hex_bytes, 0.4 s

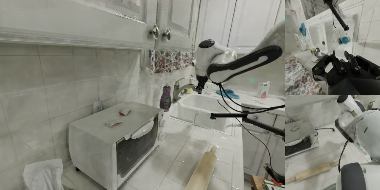R 387 226 904, 26 78 57, -49 61 -62, 45. Camera 471, 1 29 96, 100 -4 0

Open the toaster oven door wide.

7C79B85949F47856CC7C9
